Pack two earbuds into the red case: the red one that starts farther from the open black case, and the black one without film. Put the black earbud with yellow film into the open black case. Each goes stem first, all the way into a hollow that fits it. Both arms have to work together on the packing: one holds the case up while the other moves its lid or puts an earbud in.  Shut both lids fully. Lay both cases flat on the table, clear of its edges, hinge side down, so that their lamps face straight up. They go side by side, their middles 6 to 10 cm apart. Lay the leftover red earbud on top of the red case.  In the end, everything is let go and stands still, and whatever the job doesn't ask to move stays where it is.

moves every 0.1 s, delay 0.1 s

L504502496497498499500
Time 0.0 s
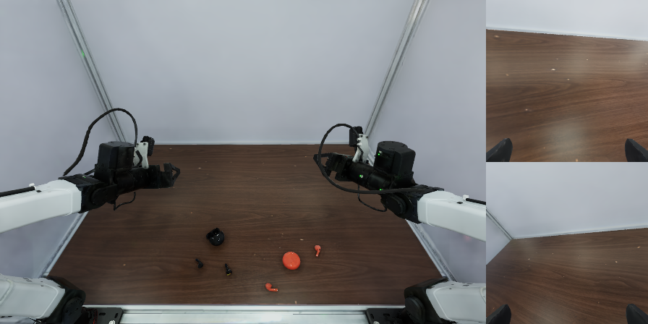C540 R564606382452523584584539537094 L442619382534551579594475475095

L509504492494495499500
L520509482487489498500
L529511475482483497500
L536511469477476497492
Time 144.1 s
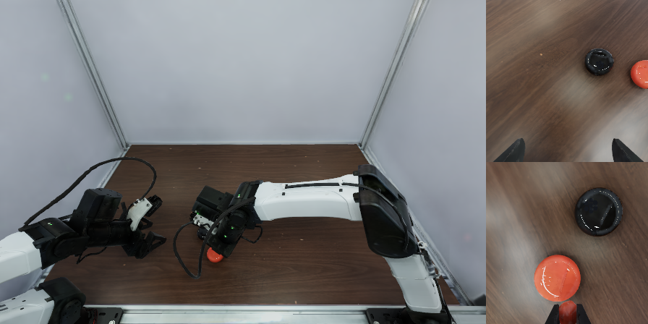C540 R485650335472594518548497588015 L442641342550572549571498430074

R490493502500499505500
R490493502500499505500
R490493502500499505500
R490493502500499504500
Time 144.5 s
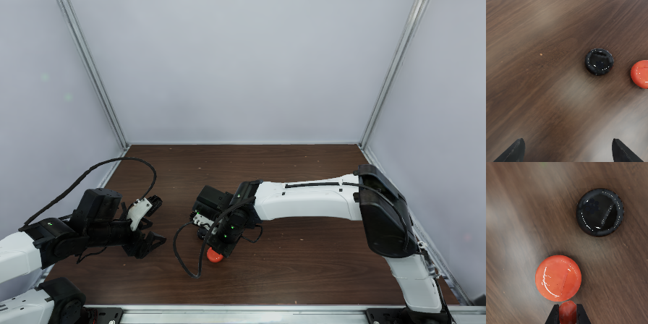C540 R485649335471594517547498588015 L442641342550572549571498430074

R492495502500500504500
R495497501
hold
R501503500
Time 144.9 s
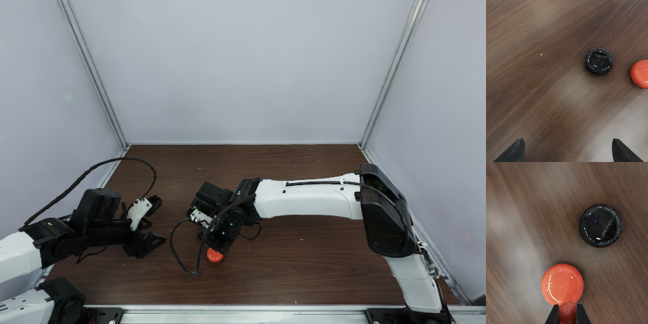C540 R482647336467593517547500588015 L442641342550572549571498430074

R502503500
R503503499
R503503499
R503503499
R503503499
R503503499
R503503499
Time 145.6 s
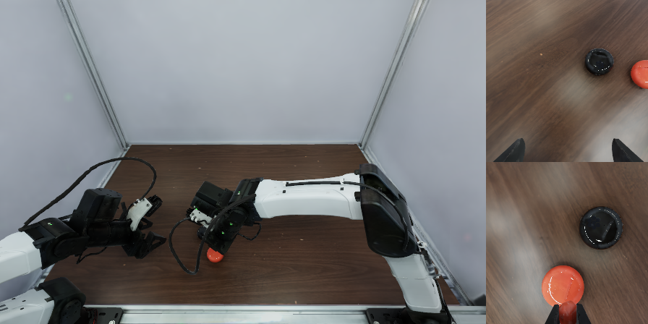C540 R482647336467593517547500588015 L442641342550572549571498430074

R502502500
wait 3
R499502500
R497504500500499499500
R494509499
R492513499
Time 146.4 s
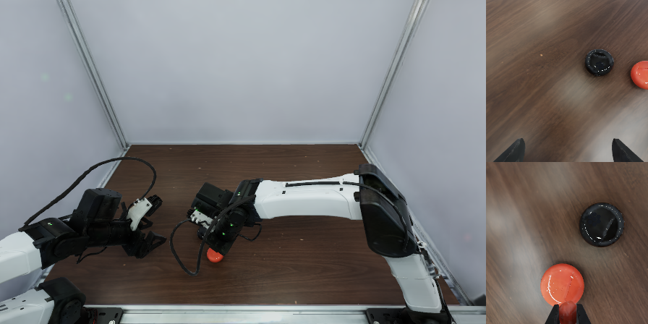C540 R483649336468593517547500588015 L442641342550572549571499430074

R490512499500499499500
R488506499
R487502500501499501500
R486499500
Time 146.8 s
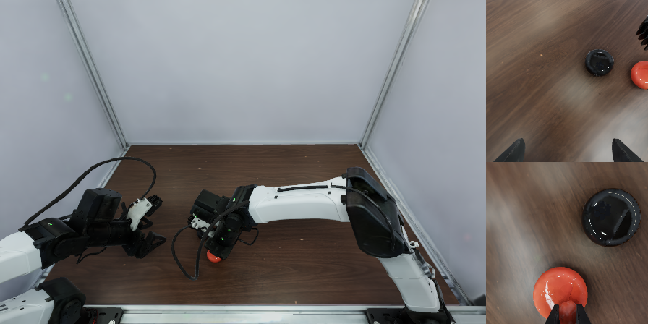C540 R483655336472595516547499588015 L442641342550572549571499430074

R486497500
R489498499501499502500
R490499499500499501500
R491499498
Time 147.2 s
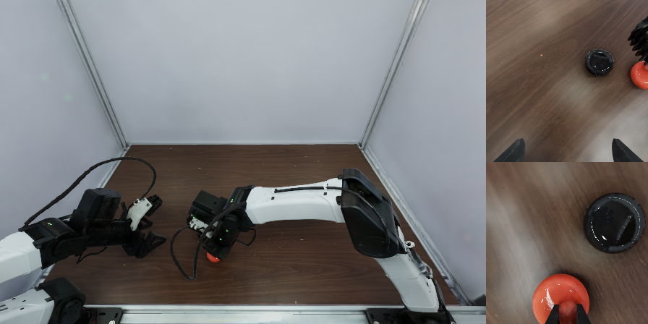C540 R482656336472595516547499588015 L442641342550572549571499430074

R491499498
R494500497
R495500497
R495499497
R495499497
R496500497
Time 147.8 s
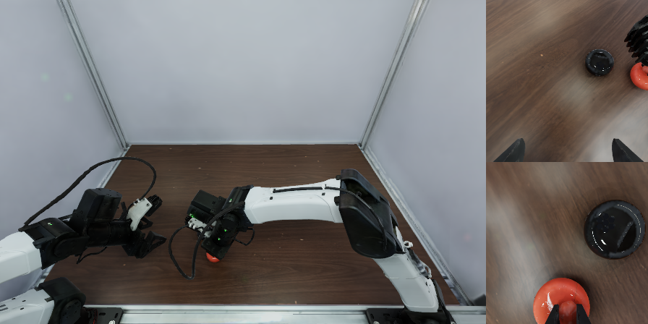C540 R481656337471594516547500588015 L442641342550572549571499430074

R498500497
R499500496
R500500496
R500500497
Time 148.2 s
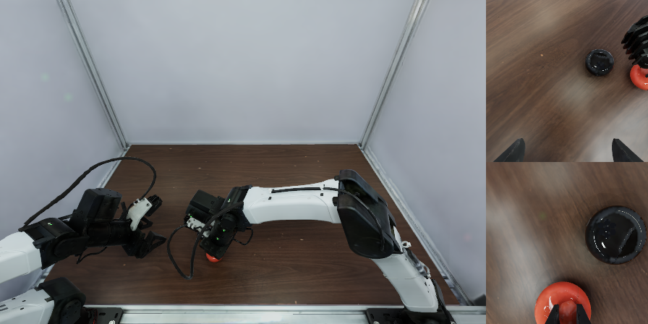C540 R480656337470594516547500588015 L442641342550572549571499430074

R501500498
hold
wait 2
R501500500500500500508
hold
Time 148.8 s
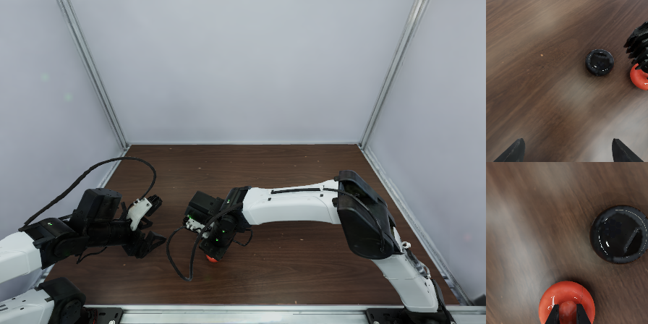C540 R479656336471594516546500589015 L442641342550572549571499430074

hold
hold
hold
R501500500500500500514
R501500500500500500508
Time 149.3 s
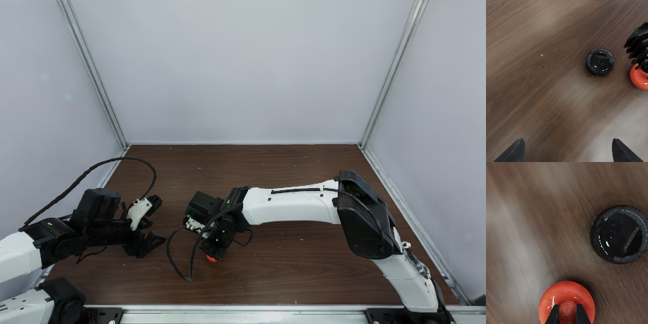C540 R479656336471594516546500589016 L442641342550572549571499430074

R501500500500500500505
hold
hold
hold
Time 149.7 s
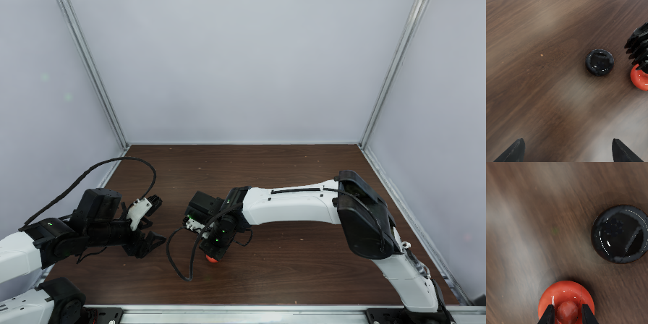C540 R479656336471594515546500589023 L442641342550572549571499430074

hold
R501500500500500500510
R501500500500500500510
R501500500500500500508
hold
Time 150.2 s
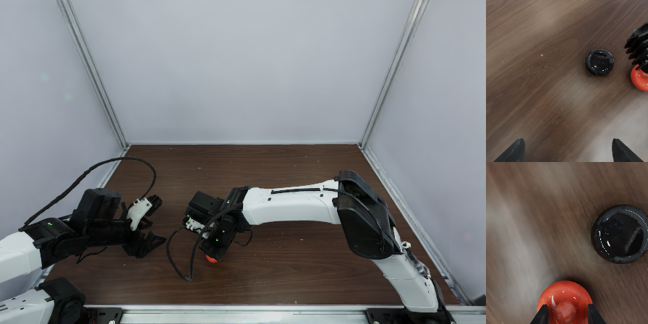C540 R479656336471594515546500589033 L442641342550572549571499430074

hold
hold
hold
R501499500
R501495500
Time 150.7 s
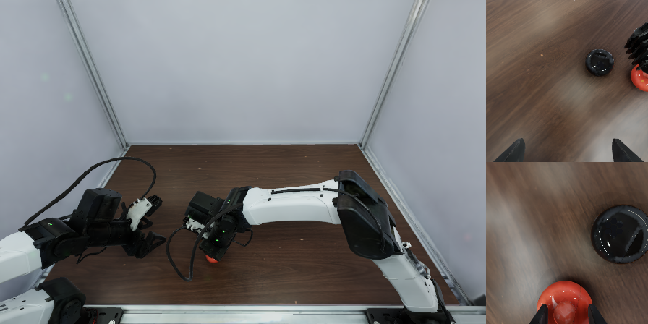C540 R479656336470594515546500589034 L442641342550572549571499430074

R501490500501500501500
R503481500501500503500
R505471499502500505500
R513458496503500506521
R518446494503500508521
R521442493504500509529
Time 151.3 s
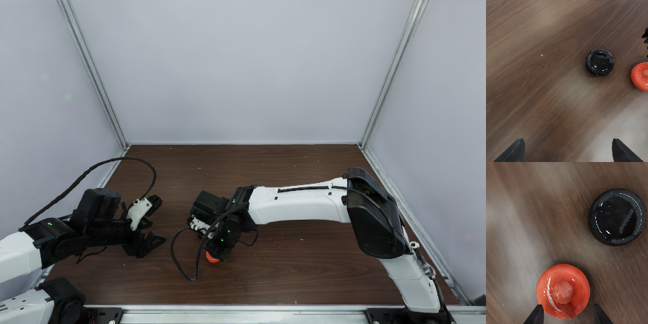C540 R485651334470594515546500589054 L442641342550572549571499430074

R521444493504500509516
R512462496503500507510
R504479498502500504500
R498491500
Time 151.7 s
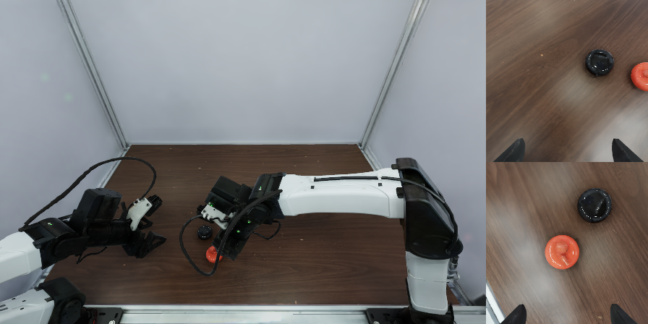C540 R491638332464592518546501589069 L442641342550572549571499430074

R497496501
R497495501
R496495501
R496495501
R496495501
R496495501
R496495501
R497495502
R497495502
R497496502
R498497502
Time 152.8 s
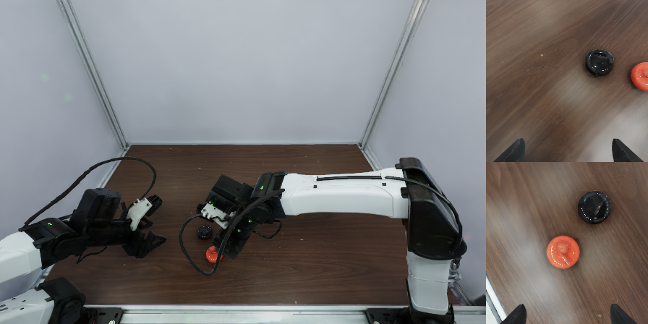C540 R490637332463591518546501589069 L442641342550572549571499430074

hold
hold
hold
hold
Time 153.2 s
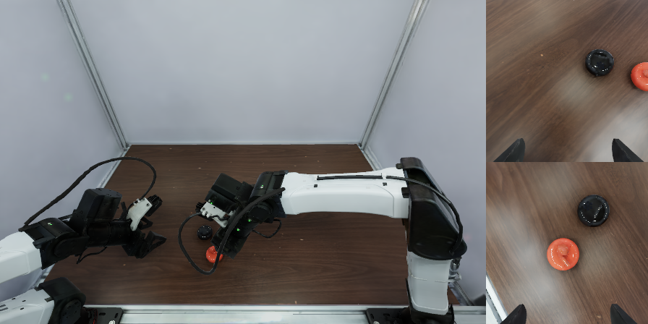C540 R490637332463591519546501589069 L442641342550572549571499430074

hold
hold
hold
hold
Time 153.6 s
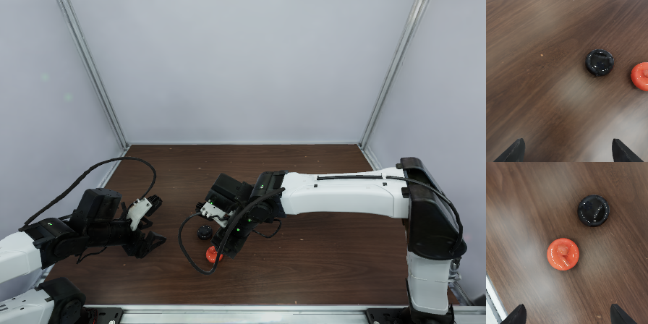C540 R490637332463591519546501589069 L442641342550572549571499430074

hold
hold
hold
hold
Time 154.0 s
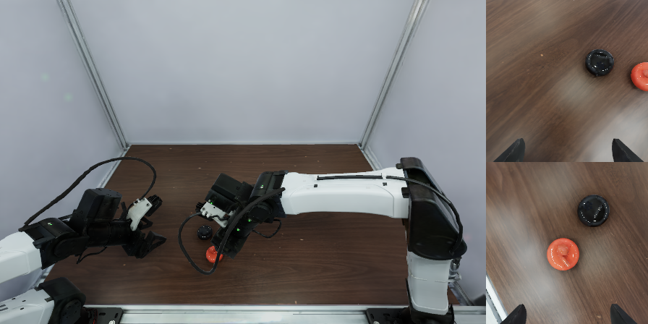C540 R490637332463591519546501589069 L442641342550572549571499430074

hold
hold
hold
hold
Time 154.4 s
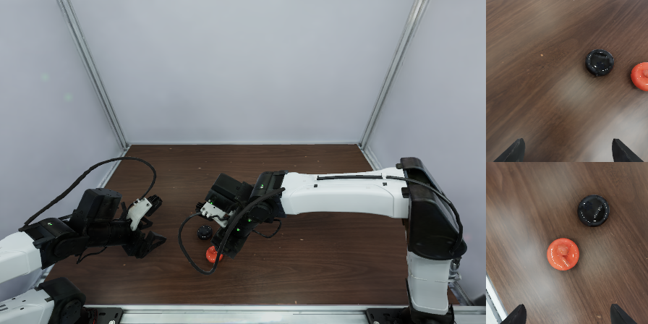C540 R490637332463591519546501589069 L442641342550572549571499430074

done
